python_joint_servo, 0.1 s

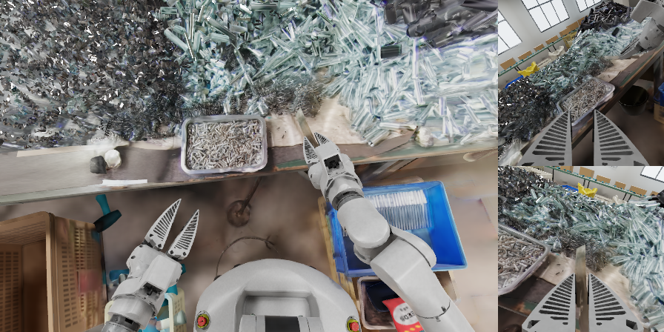R joints -33 -25 -31 -113 31 -60 -22, 664 -72 75, 81 18 -57, 36 -90 24, 21. L joints 97 27 -17 -155 3 41 -21, 447 238 158, 86 -23 -46, -43 -81 -41, 38. Camera 360 75 796, 30 3 -95, 3 -100 -2
right.servo_j([-0.582, -0.431, -0.542, -1.965, 0.544, -1.041, -0.385])
right.gripper.move(0.021)
left.servo_j([1.686, 0.470, -0.300, -2.709, 0.048, 0.708, -0.372])
left.gripper.move(0.038)

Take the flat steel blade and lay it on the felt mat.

right.servo_j([-0.527, -0.557, -0.644, -1.976, 0.490, -0.957, -0.250])
right.gripper.move(0.020)
left.servo_j([1.561, 0.622, -0.273, -2.638, 0.073, 0.738, -0.435])
left.gripper.move(0.040)
